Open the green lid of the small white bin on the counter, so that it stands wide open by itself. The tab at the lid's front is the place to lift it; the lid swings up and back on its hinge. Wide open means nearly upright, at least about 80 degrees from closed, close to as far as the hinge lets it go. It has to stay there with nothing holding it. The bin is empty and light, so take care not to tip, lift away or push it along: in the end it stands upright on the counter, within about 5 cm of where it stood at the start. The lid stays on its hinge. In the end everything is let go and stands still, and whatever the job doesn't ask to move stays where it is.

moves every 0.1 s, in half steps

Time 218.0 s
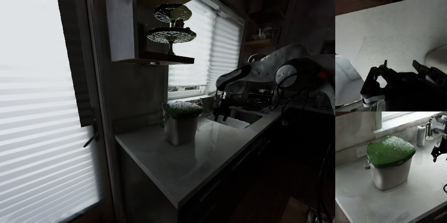C518 R601586466485599495411484458089e620496351

R498496484506498505487
R496492465511496507487
R491484437521494514477
R484476406526490519487
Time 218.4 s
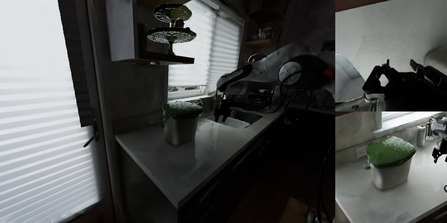C518 R601586466482598501411484456070e621494348

R484472404522492518488
R482468387524490521485
R480466383528490521488
R481472389528490521488
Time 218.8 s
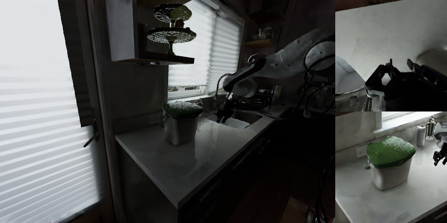C518 R598583455473596512415482451054e625485333

R478472383530488521481
R474470381532488521487
R477472393530490519490
R473470393532490519487
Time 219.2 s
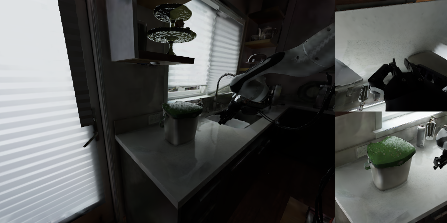C518 R594579443463590523419480445038e629479318

R469468392534488522488
R474472405530490519488
R470470404532488519483
R466468404536488522487
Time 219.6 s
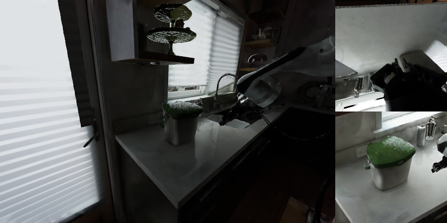C518 R589576432452581534424481438018e635477304

R472472419530490517490
R469470416532490519487
R462466418536488522488
R469470432528490517488
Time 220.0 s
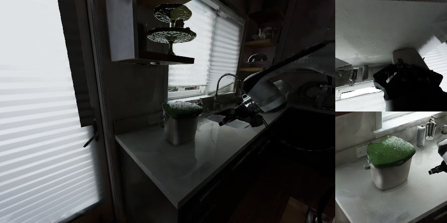C518 R582572423443570543429483432002e642478295

R463470432532490519500
R455466433536488522500
R443462434541486526500
R434462435543486527500
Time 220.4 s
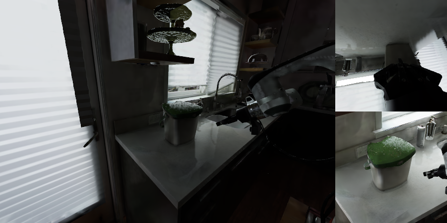C518 R574569415433555550434486426000e650479291

R435462447542486524500
R442464462540488522500
R449466472534488520500
R456472481531490515500
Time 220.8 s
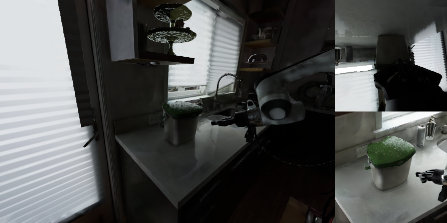C518 R564565409425537554439492421000e653480290

R465476488525492513500
R473482493521494510500
R480486496517496508500
R484492498515498506500
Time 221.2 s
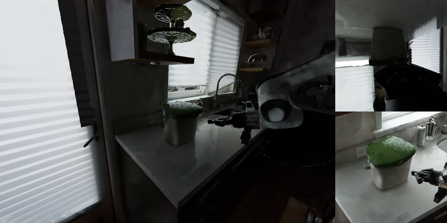C518 R559562408421529554442495419000e652480290

R490496499514498503500
R490496501512498505500
R490496503512498505500
R488496503514498505500e470494495
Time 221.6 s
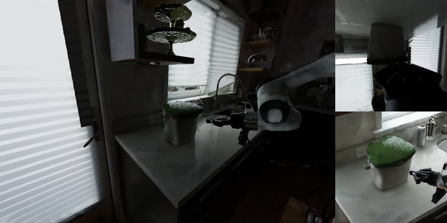C518 R556561408420524555443497418000e650480290

R492498503510498503500e473496493
R498500502508500501500
hold
R504498500
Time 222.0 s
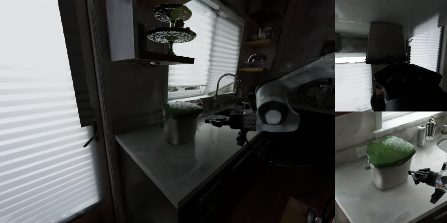C518 R555561408419523555444498417000e648479290

R504498500
R504498500
R504498500
hold
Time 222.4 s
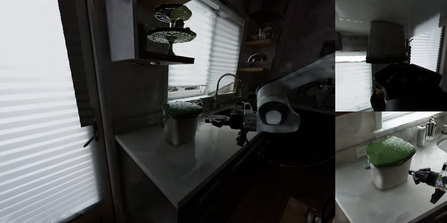C518 R556561408420521555443500418000e647479290

hold
hold
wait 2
R493508509
R486518521
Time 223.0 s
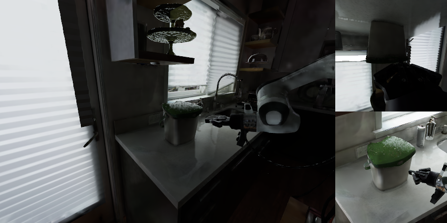C518 R555561408419521555443500418000e646479290

R472532541
R459546560
R452544571
R450540577498502498500
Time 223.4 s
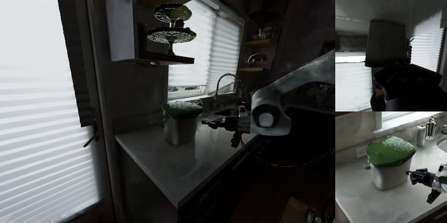C518 R552564412419519555443500418000e642478296

R452528573e421496578
R453518567e431500565
R460508554
R467502545
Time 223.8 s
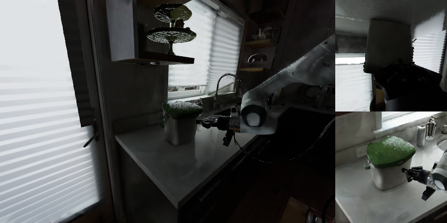C518 R546567420419520556443501418000e632477305

R479492532
R488486523
R495478514
R499472506
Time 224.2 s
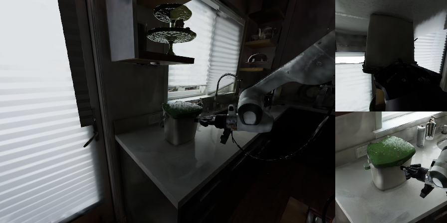C518 R544566423419519556443501418000e631477307

R502464502494502497500
R502456498494502497500
R500440498
R498428498
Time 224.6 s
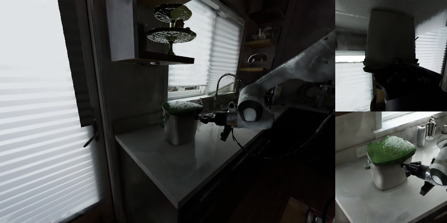C518 R544562423420519557442501419000e632477305

R496426500
R496426502
R494440501
R494452501494498497500e505500476
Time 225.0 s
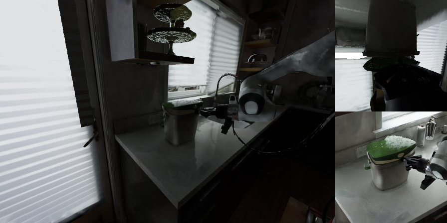C518 R544552424420518557442501419000e635477301

R494470499494498497500e502500484
R496482500494498495500
R500490500494500495500
R502492500
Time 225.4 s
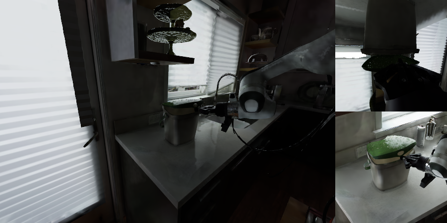C518 R543550424420519556443501418000e634477299

R502492500
R502492500
R500490500
R500492500
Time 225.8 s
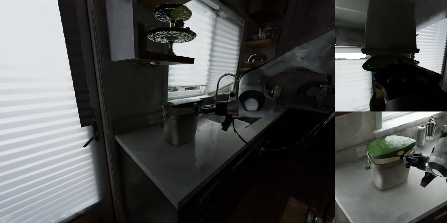C518 R544549424420521556442500418000e635477299

R500494500
hold
hold
hold
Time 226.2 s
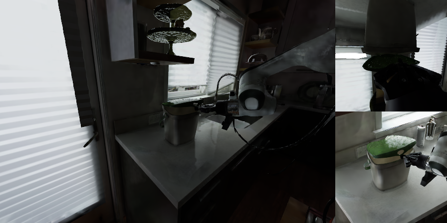C518 R544548424420521556442500418000e635477298

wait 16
R497482506
R493462509502500502500
R484428520
R477398532504500504500
R463374546506500505500
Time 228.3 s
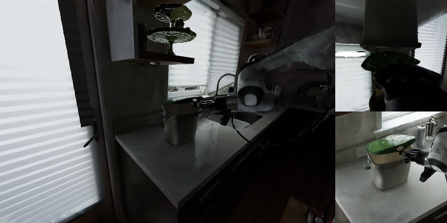C518 R541541426419520556443500418000e635477299

R454366555505500507500
R445374569503502506500
R435388582501502506500
R430416587
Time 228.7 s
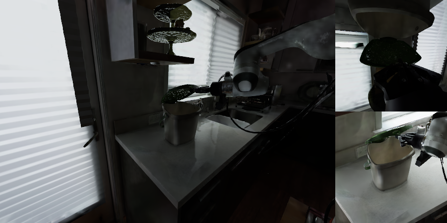C518 R535522434418515556444500417000e633477301

R426440591500502502500
R431458585
R431468585502502502500
R431472585
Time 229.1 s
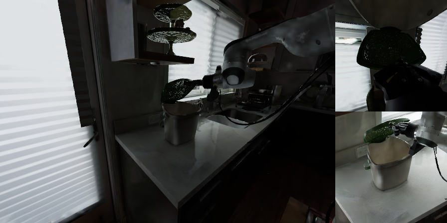C518 R527514444418513556444500417000e626478310

R440478574
R444482571500502502500
R449486563
R454486555
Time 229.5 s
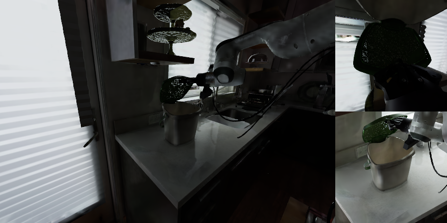C518 R521512451418512556444500417000e621480317

R463490544
R468492539500502502500
R472492533
R475494532
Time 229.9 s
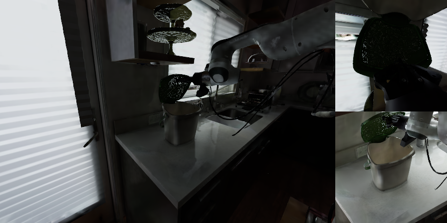C518 R517511456418512556444501417000e617481321

R477494528
R479496526
R479496524
R477498524500502502500
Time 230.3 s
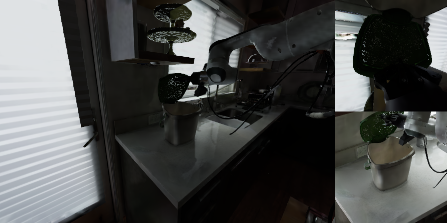C518 R515510459418511556444501417000e615482324

R480498522
R484500518
R488500515
R491500511
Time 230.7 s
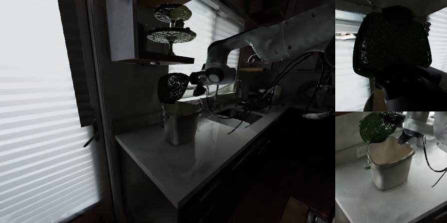C518 R513510460418511556444501417000e614483325

R493498509
R493498507
R495498506
R499500506
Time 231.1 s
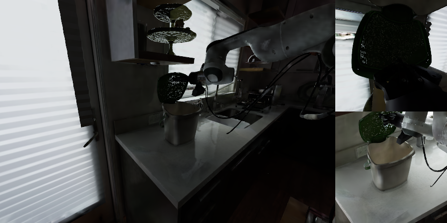C518 R512510461418511556443501418000e613484326

R502500504
R504500502
R504498500
R502498500
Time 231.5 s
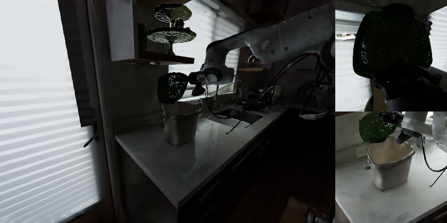C518 R512510462418511557443500418000e613484326

R502498498
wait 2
R507500487
R516502478
R535504455500498500525
R553506431502498498525
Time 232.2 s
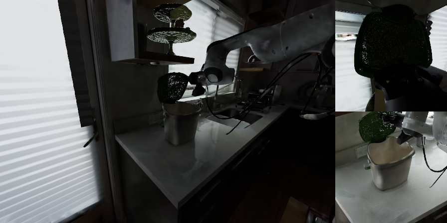C518 R514510461419511557442499418008e614483325

R549506435502498498522
R559504420502496498540
R559506414502496498534
R562508412502496498530
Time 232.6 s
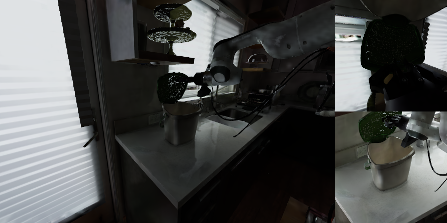C518 R520511454419512558441499419036e619480319

R548508427504494500523
R543506432504494500540
R541506438504494500538
R538508444502496500530
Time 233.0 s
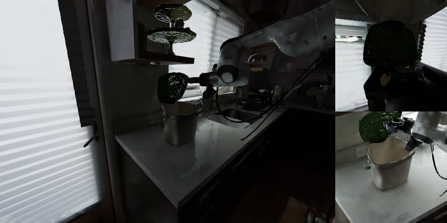C518 R525511447419512558442499419072e624478312

R536506447502496500521
R531504453504496500512
R526502461504496500500
R524502464504494500500
